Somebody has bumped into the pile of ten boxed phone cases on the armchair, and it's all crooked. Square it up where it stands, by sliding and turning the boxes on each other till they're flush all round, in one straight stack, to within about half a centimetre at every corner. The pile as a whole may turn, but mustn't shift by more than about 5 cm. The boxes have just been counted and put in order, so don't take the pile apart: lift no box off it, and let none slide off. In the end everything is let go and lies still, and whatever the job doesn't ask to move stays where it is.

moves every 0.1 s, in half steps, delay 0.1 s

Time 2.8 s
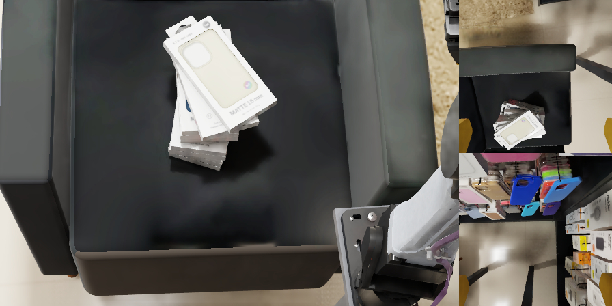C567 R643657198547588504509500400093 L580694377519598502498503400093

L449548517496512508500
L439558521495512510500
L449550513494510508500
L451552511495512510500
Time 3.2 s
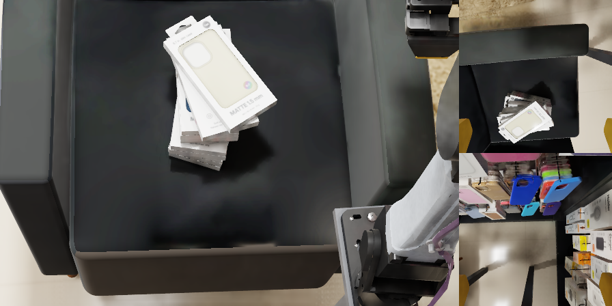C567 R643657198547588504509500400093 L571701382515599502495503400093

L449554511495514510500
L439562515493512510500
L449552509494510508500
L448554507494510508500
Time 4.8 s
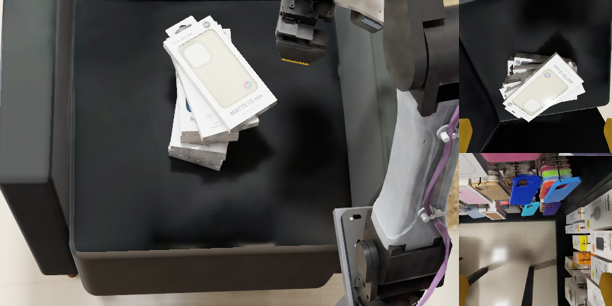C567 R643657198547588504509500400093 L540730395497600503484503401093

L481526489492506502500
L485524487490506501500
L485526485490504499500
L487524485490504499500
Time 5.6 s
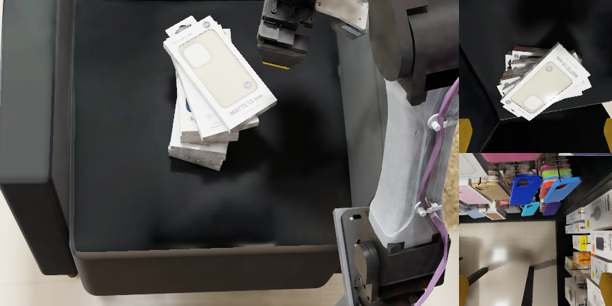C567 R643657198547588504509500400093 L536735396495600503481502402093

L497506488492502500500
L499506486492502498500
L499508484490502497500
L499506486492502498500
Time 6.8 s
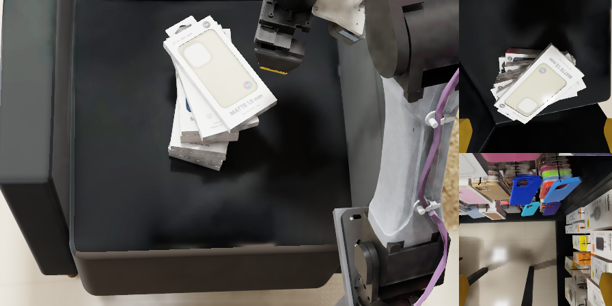C567 R643657198547588504509500400093 L535736394496600500480499402093

hold
L497524518499486510500
L496550534499474518500
L496572546499464524500
L497578556503458528500
L495572566508454532500
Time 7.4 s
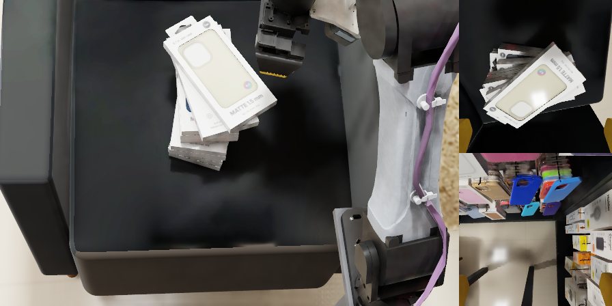C567 R643657198547588504508500400093 L535744396490599493490492401093

L490568572510452535500
L488568569512452535500
L489572563510452535500
L492550542509462526500
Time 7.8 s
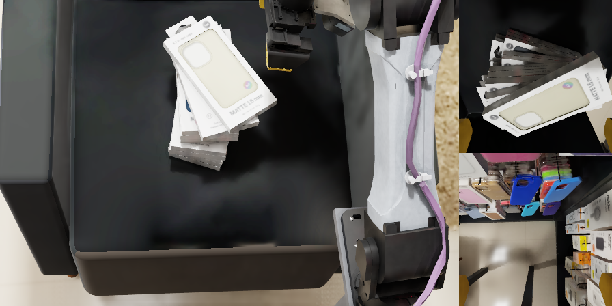C567 R643657198547588504509500400093 L534757405477597489511492401093

L492554534507466522500
L495558526505470520500
L495558524505476518500
L500566506501482514500
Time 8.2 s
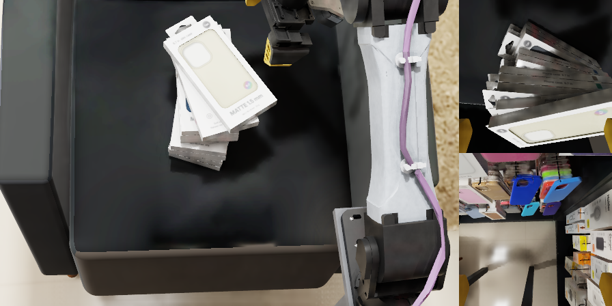C567 R643657198547588504509500400093 L532767412469594488528497404093

L502560498499488510500
L500554508504492508500
L501536512506494508500
L501530512508496506500
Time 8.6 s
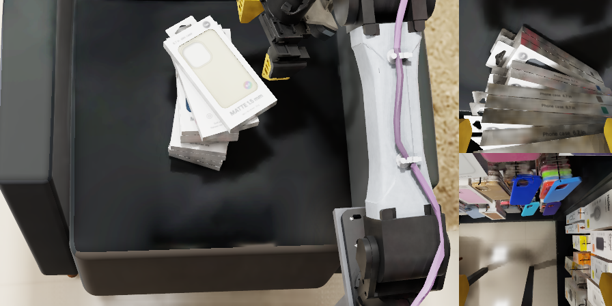C567 R643657198547588504509500400093 L532776410467593483533494406093

L501526516508498506500
L501528516508498504500
L501530514508498504500
L501528510506498504500
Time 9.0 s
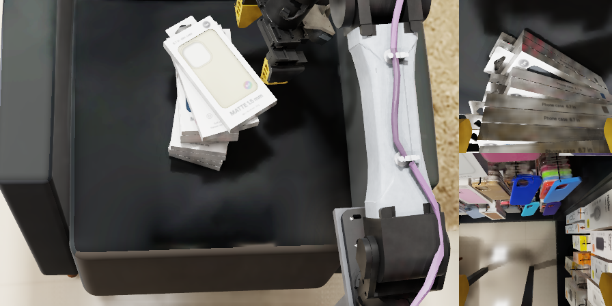C567 R643657198547588504509500400093 L531780411466593483534495406093

L501526510508498504500
L501524512508500504500
L501524512508500504500
L501520510506500504500
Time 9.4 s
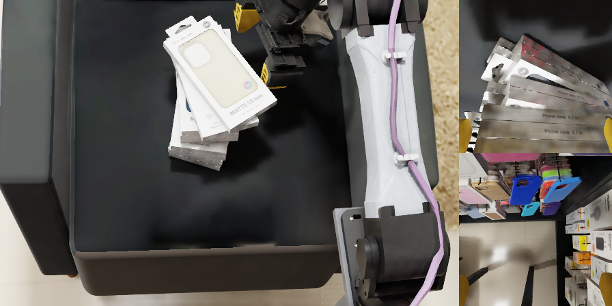C567 R643657198547588504509500400093 L531783411466593483534495406093

L501516510506500504500
L501508510506500504500
L499504512508500504500
L501504512506500504500
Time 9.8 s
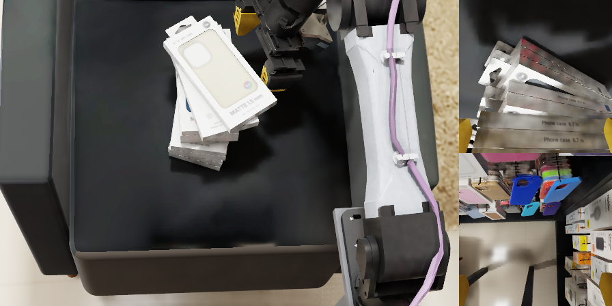C567 R643657198547588504509500400093 L531785410466593483534495406093

L501504512506500504500
L502504508506498504500
L504504506
L504504502
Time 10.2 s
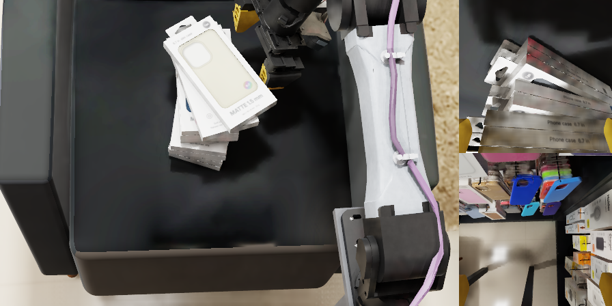C567 R643657198547588504509500400093 L531785412465592485534498406093

L504504496
L500504494
L500504492
L501504490
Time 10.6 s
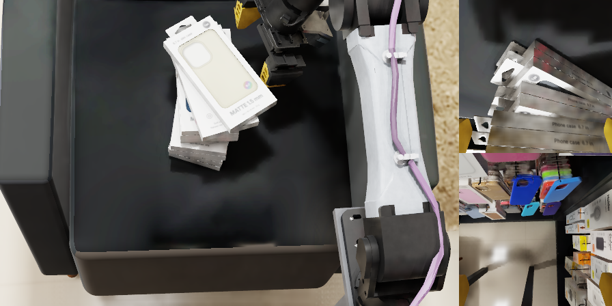C567 R643657198547588504509500400093 L531785413464592487535500406093

L500504492
L500504492
L500502492
L500502494
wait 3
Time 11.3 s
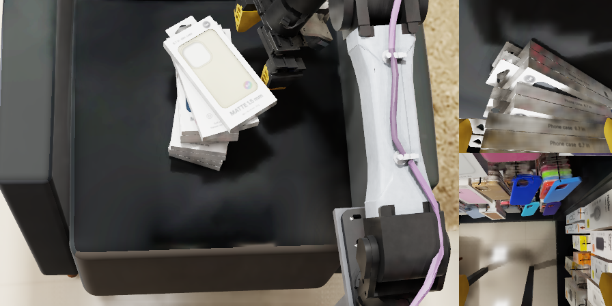C567 R643657198547588504509500400093 L532785412464592486535499406093

L497498488498508500500
L493498476498516500500
L492496466500524500500
L487478483506530500500
L483456515516532501500
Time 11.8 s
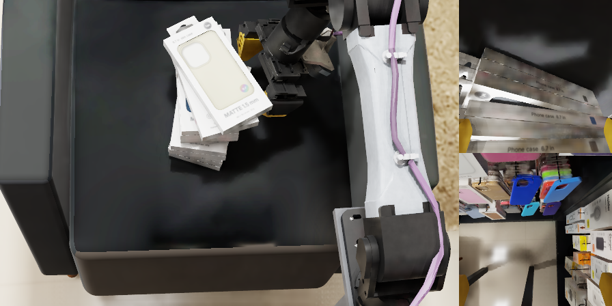C567 R643657198547588504509500400093 L533791400465591480529490405093

L474442539524532501500
L468444544524536501500
L464452538520538501500
L468458540518530503500
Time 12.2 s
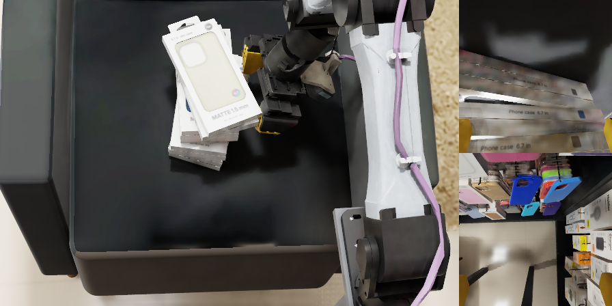C567 R643657198547588504509500400093 L532790395464592486515491402093

L474460547516522503500
L493460564516504503500
L508458573516490503500
L509466591516474505500
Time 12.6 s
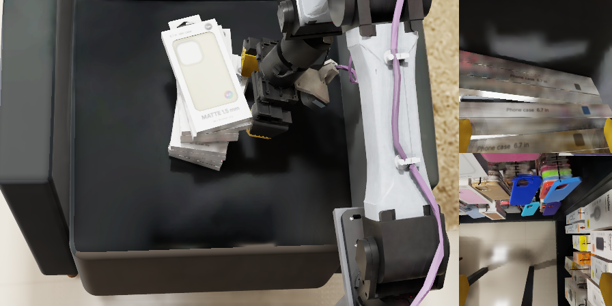C567 R643657198547588504509500400093 L530790396463592490508493401093

L507482591512464503500
L507496554502468502500
L503510518492468500500
L502512500486468497500
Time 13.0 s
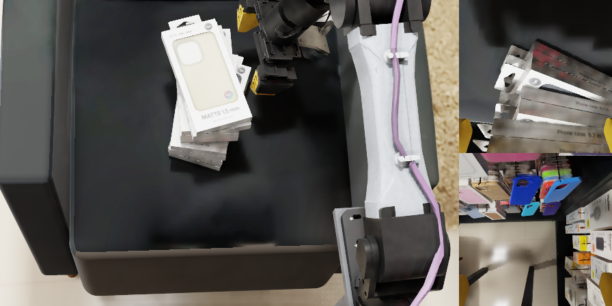C567 R643657198547588504509500400093 L530788412462592495522504403093

L499508512490470497500
L497498514494476498500
L492490500494484498500
L488490491494490498500
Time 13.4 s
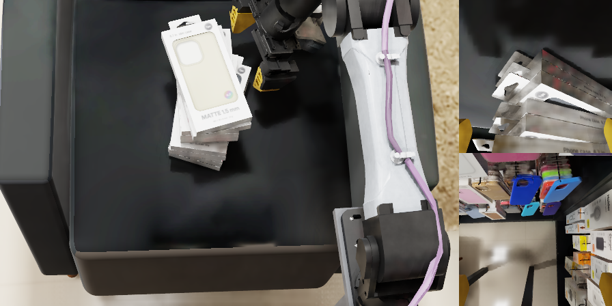C567 R643657198547588504509500400093 L530791414463592488534501406093

L487494489496494498500
L484494495
L480494495
L478494493
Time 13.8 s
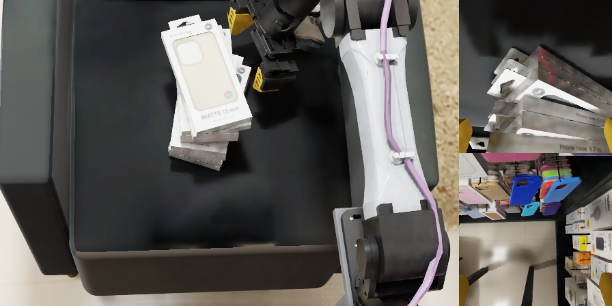C567 R643657198547588504509500400093 L529790413464592486536500407093

L478494493
L484494495
L488492499
L492492502
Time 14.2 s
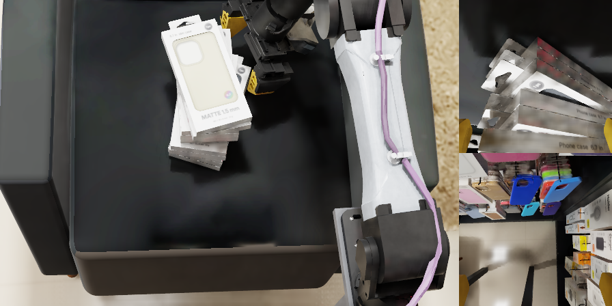C567 R643657198547588504509500400093 L527790412464592484538499408093

L494492504
L494492504
L494492504
L496492504
L496492504
L498492504
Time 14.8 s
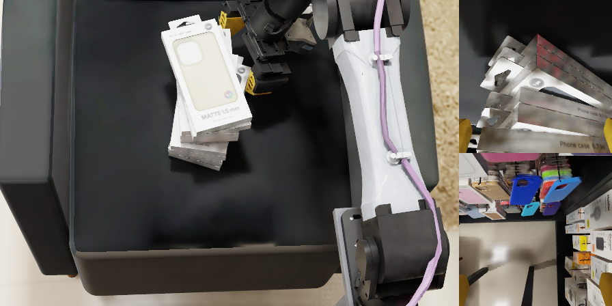C567 R643657198547588504509500400093 L526791412464592484538499407093

L500492504
L502492504
L502492506
L502492504
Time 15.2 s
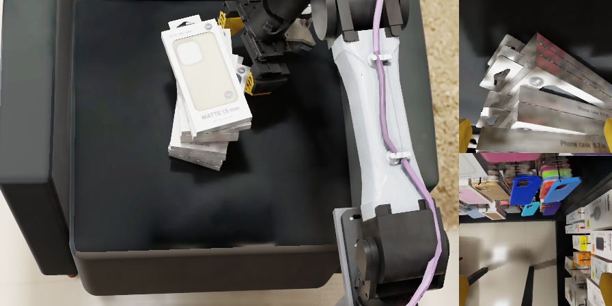C567 R643657198547588504509500400093 L526791412464592484537498407093

L502492504
L502492504
L502492506
L502492508
L500492508
L500492508
L500492508
L500492506
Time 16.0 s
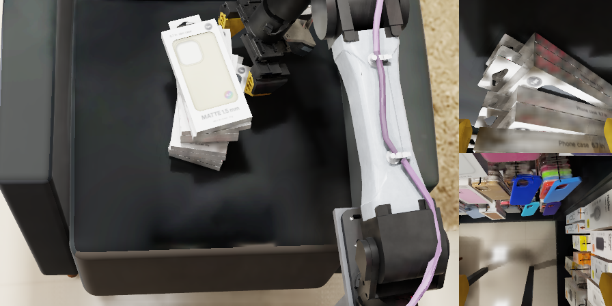C567 R643657198547588504509500400093 L526790412464592484537498407093

L500496504
hold
hold
hold
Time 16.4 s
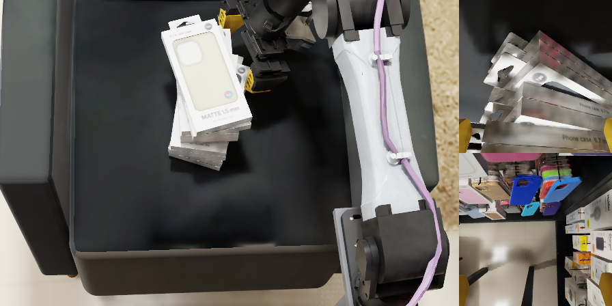C567 R643657198547588504509500400093 L526789412464592485537499407093

L500502500498500500482
L498502500498500500482
L498502500500500500473
L496502498498500500482
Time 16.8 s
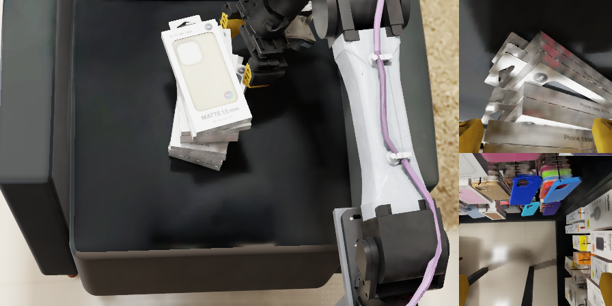C567 R643657198547588504509500400093 L526789413464592485537499407072

L496502496498500500476
L498504494498500500485
L498504492496500500492
L496504492
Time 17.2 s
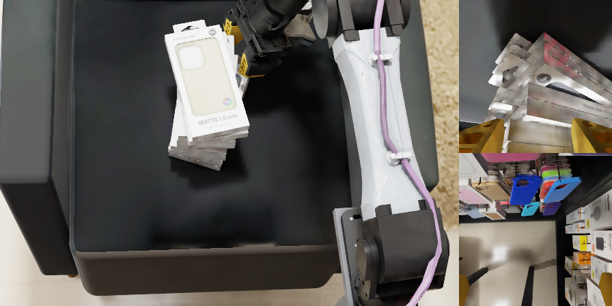C567 R643657198547588504509500400093 L526789413464592486537500407045

L496504492
L496504492
L498504492496500500486
L498504492496500500486
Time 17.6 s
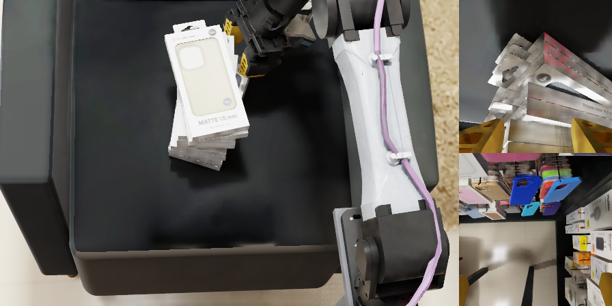C567 R643657198547588504509500400093 L526789413464592486537500407042

L498504492496500500492
L499506490
L498506492
L498506492
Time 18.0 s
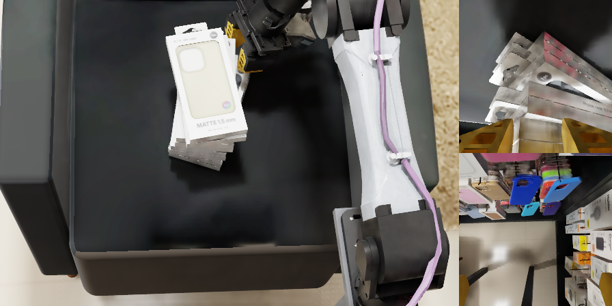C567 R643657198547588504509500400093 L526789413465592485537500407031

L498506494
L498506494
L498506494
L500506494
L500506494
L498506494
L500506496
L500506496
L500506496
L500506496
L500506496
L500506496
L500506496
L500506496
L500504496
L500504496
L500502496
hold
hold
L500502496
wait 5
L500502502500500500518
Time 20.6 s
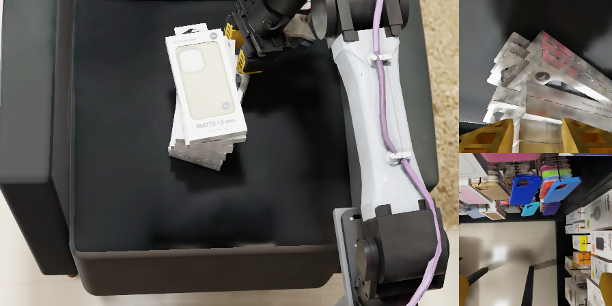C567 R643657198547588504509500400093 L526789413465592485537499407031

L502500508500500500518
L517482519502498498510
L534458536508496498500
L542426540512490495500
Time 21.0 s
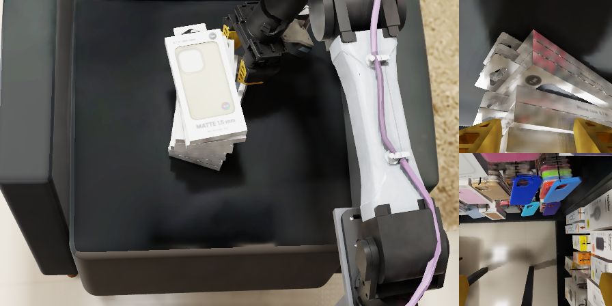C567 R643657198547588504509500400093 L525791411465592482538496407049

L546398542518484491500
L538360544527476483500
L528366548527480485500
L515346555535474484500
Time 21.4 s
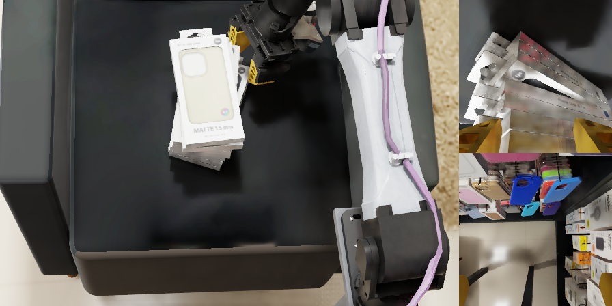C567 R643657198547588504509500400093 L529785409469593480544495410049

L491362556541470482500
L470372538541464476500
L442388541545460476500
L429404546547462476500
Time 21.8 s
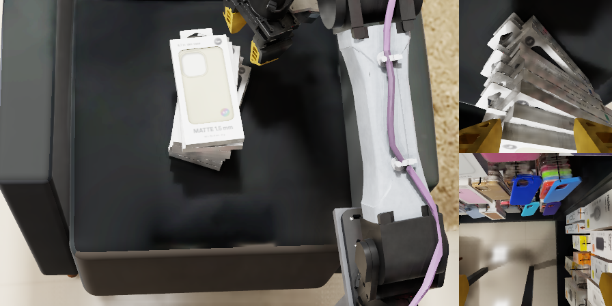C567 R643657198547588504509500400093 L526771409477596485556500417049

L453422554543472482500
L455428564547474482500
L448426569551474483500
L462424574549480487500
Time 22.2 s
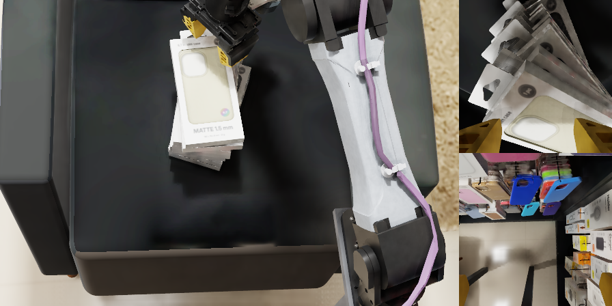C567 R643657198547588504509500400093 L514768406489599488571500429049

L444422577551476487500
L432424579555472487500
L421432584559466485500
L409438589563462487500
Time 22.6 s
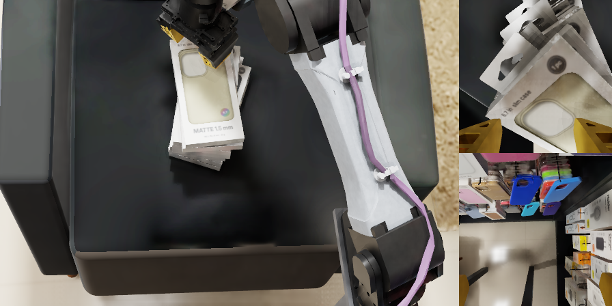C567 R643657198547588504509500400093 L507768404499600496580499440049

L411448595561464487500
L425460596557470489500
L443474589551478491500
L470476579540486492500
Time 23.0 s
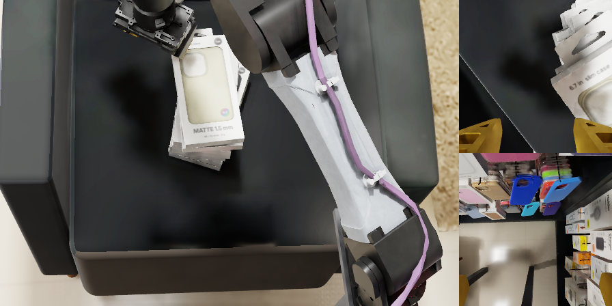C567 R643657198547588504509500400093 L493767407504599513590502457049

L474474575536490494500
L468466578538490498500
L462462578538488500500
L460462572536488500500
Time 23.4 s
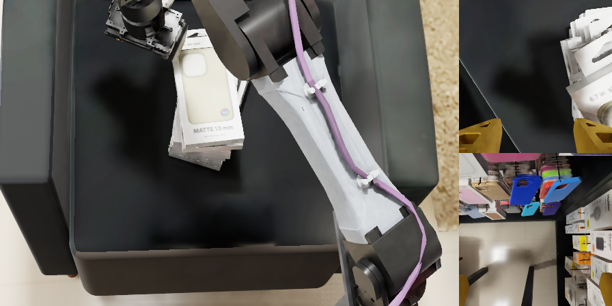C567 R643657198547588504509500400093 L492770408508598518593499464049

L462462572536490500500
L464462574534492500500
L466462572534492502500
L466460572534494502500
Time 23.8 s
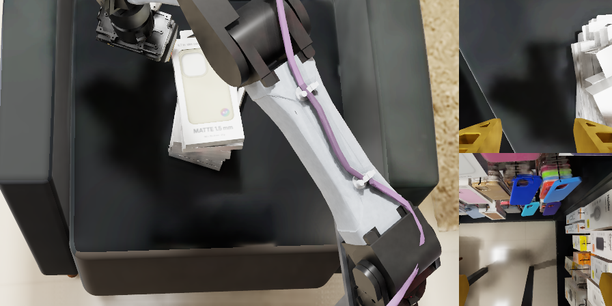C567 R643657198547588504509500400093 L488772408509597522595498469049

L472458569532496502500
L474456569530498504500
L476454569530498506500
L478452569528500505500
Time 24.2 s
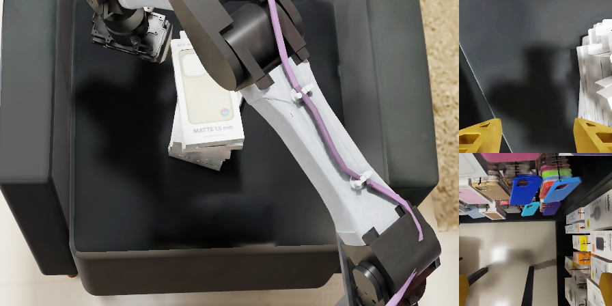C567 R643657198547588504509500400093 L487773409510596524596497472049

L480452567528500505500
L480452567528500505500
L483458557524500505500
L490466542518502505500
